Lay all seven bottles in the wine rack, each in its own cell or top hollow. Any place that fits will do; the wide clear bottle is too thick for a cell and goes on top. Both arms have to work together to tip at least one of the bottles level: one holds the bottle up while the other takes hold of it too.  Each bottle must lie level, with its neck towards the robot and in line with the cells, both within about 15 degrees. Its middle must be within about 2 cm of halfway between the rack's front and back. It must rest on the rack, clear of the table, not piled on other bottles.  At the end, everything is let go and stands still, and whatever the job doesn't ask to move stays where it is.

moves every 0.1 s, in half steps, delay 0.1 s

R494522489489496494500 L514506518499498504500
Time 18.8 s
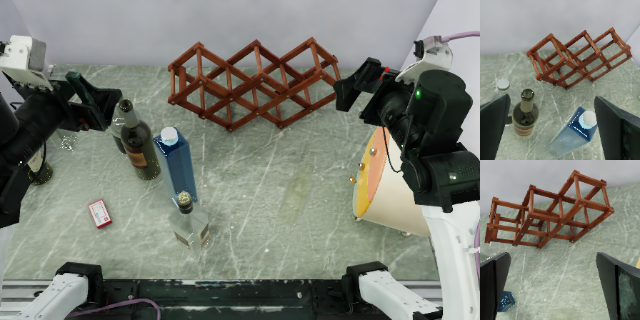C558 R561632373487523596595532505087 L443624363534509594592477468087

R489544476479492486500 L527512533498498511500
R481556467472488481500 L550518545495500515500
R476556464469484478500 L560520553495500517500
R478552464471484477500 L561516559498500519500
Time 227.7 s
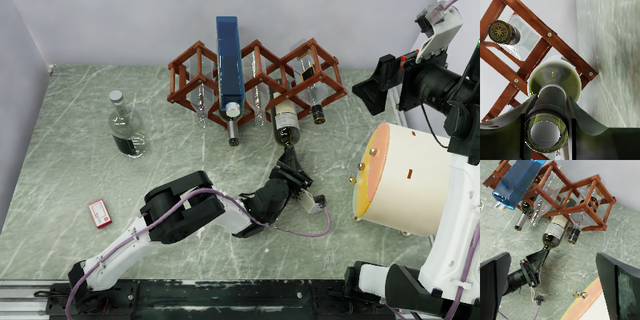C558 R565624372454532583587501548086 L544716390554506584491600499027

L500490500
L500492500
L500494500
L500496500
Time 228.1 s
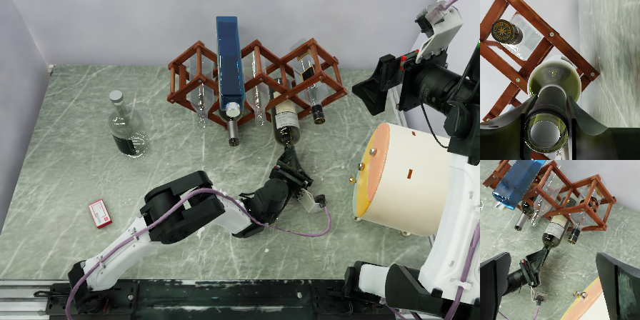C558 R565624372454532583587501548086 L544716390554505584492600499027

hold
hold
L500496500500498498490
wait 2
L500498502
hold
L499500504
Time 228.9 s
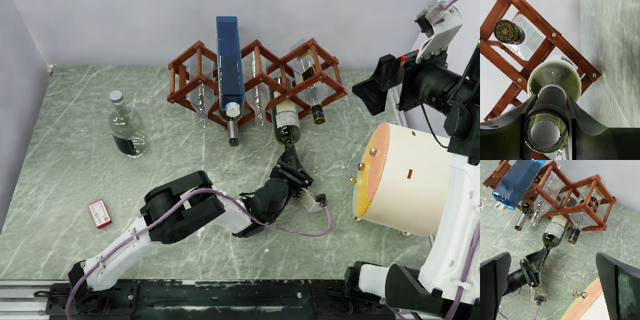C558 R565624372454532583587501548086 L544715390554504584493600500027

L499502504
L497504505
L497504505
L497506507
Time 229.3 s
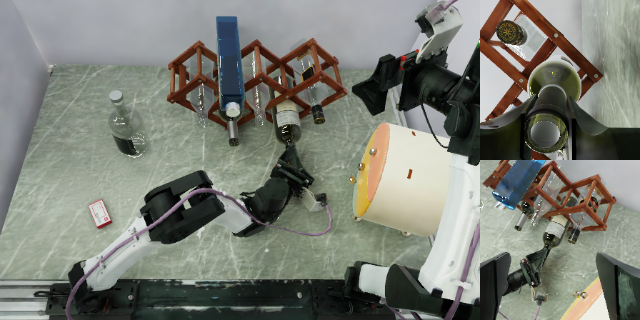C558 R565624372454532583587501548086 L544714390554503584494600500027

L495506507
L496506509
L496508509
L498506509
L497508507
L499510506
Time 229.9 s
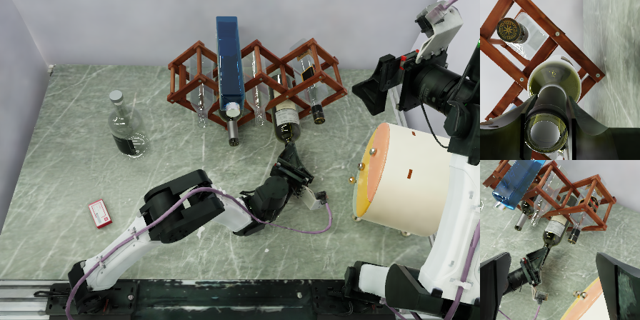C558 R565624372454532583587501548086 L544714391554503584494600500027

L499510506
L499510506
L499512506
L500512508
L500512508
L500512508
L500512508
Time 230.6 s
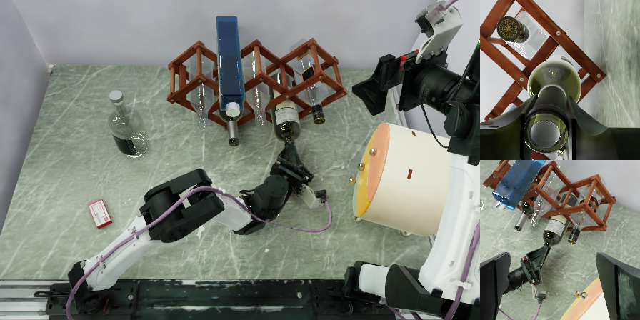C558 R565624372454532583587501548086 L544714392554503584495600500027

L499512506
L499512506
L499512506
L500512508
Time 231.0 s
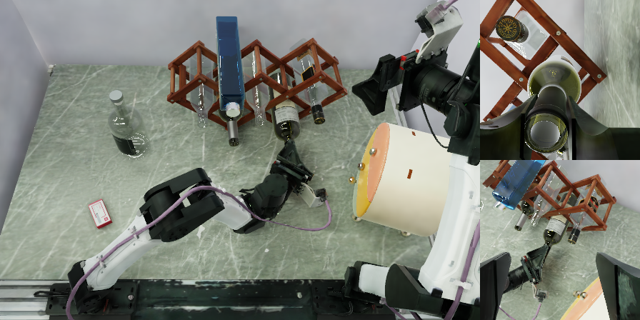C558 R565624372454532583587501548086 L544714393554503584495600500027

L498512511
L499512516
L498512519
L499512515
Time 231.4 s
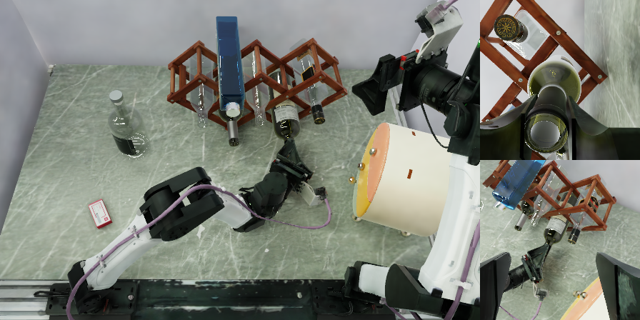C558 R565624372454532583587501548086 L544714394554502584495600500027

L500512508
L499512504
L500510502
L500510502
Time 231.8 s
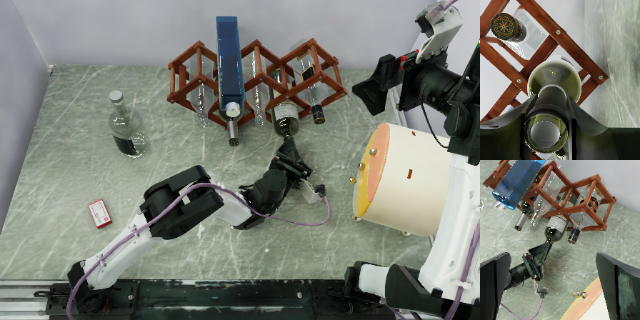C558 R565624372454532583587501548086 L544714396554503584495600500027

L500510500
L500510500
L502508498
L502506498
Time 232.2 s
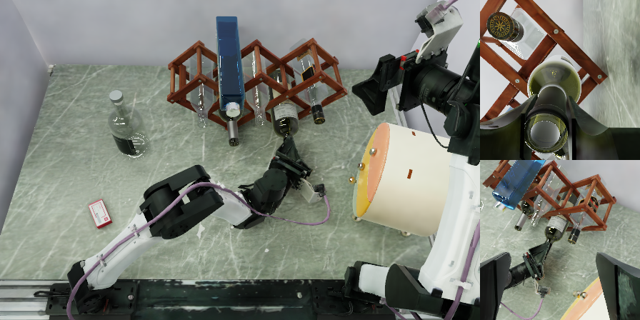C558 R565624372454532583587501548086 L543714396553504584494600499027

hold
hold
hold
hold
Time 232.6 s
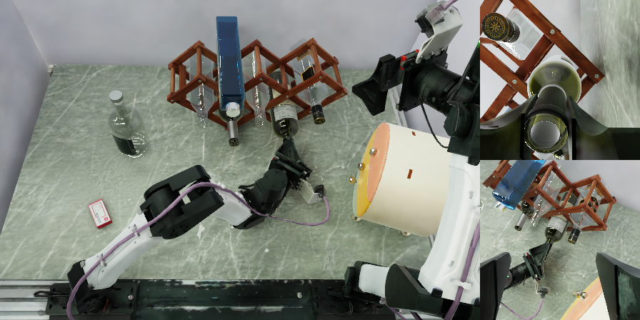C558 R565624372454532583587501548086 L543715396553505584493600499027

L502500508502502500490
L504500520504502501490
L504502538
L501500555502504502490
L496494570
L495492575502502500490
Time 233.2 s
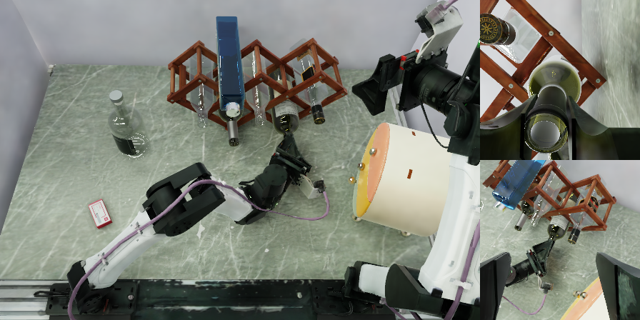C558 R565624372454532583587501548086 L544716401554504584494600500027

L496492562
L500494549
L501496536502502500490
L506496521
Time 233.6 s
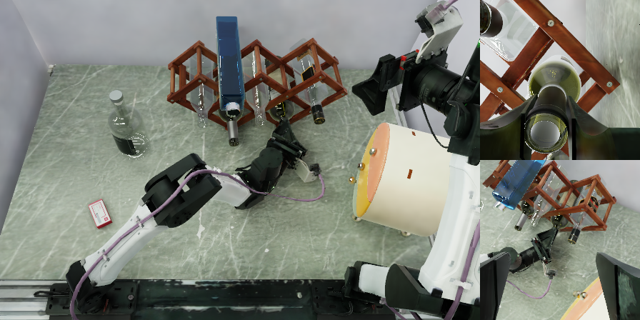C558 R565624372454532583587501548086 L541715412553503585494600500027

L504502511
L501508504
L500512502500502502490
L498514502498500502490
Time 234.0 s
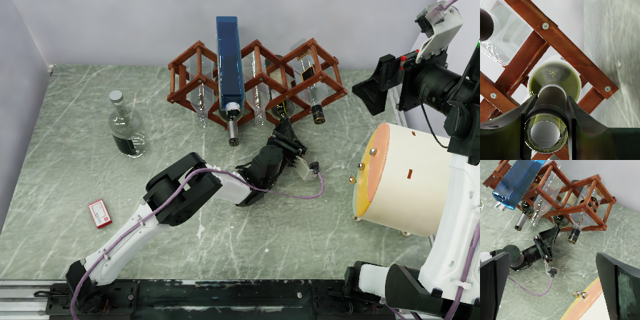C558 R565624372454532583587501548086 L542717414554504584493600500027

L496518501
L496522501495500503490
L494528501495500503490
L494530501493500504490
L494530501493500504529
L494530501493500504529
L494530501493500504528
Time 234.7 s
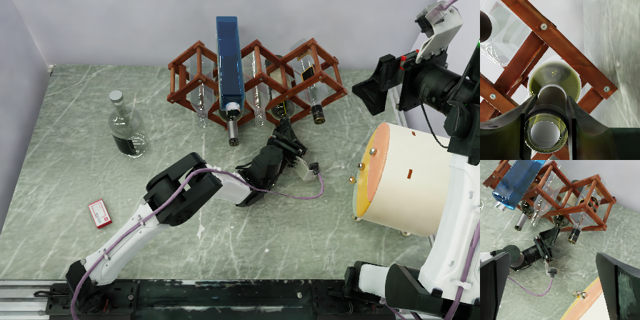C558 R565624372454532583587501548086 L542716414554502584493600502040

L494546499487500507500
L493556497485500509500
L493554497485500509500
L493554497485500509500
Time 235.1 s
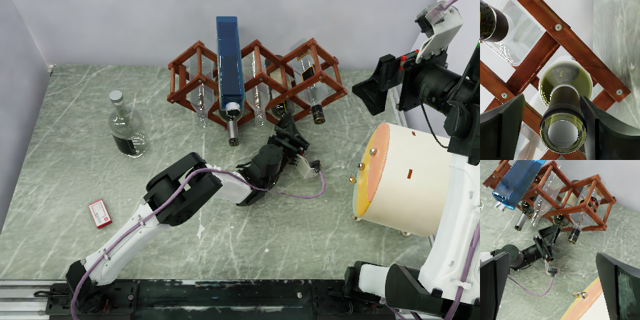C558 R565624372454532583587501548086 L543714414554500584495600504056

L493552497487500509500
L493546497489500508500
L493540497491498506500
L497538495491500506500
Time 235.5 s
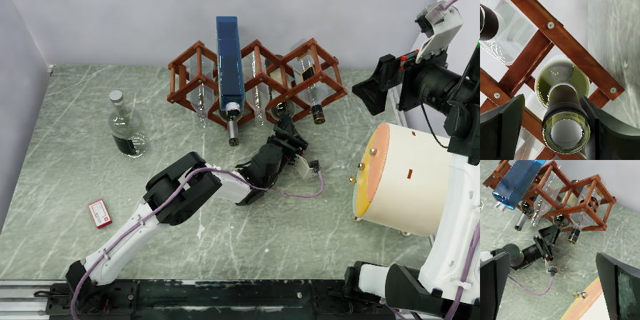C558 R565624372454532583587501548086 L542716415553502585494600501056

L501530494493500505500
L501516494
L503502495
L504494497
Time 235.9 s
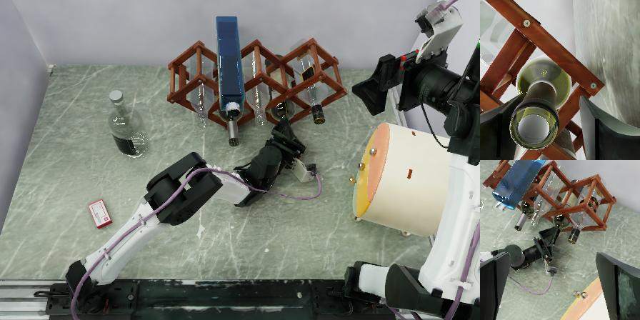C558 R565624372454532583587501548086 L541721414553507584491600497056

L504492497
L502492500
L502492500
L502492500
L500492500
L500492500
L500492500
L500492500
L498486490492498500500
L496480478482496500500
L496482450471494498500
L501480422467494496500
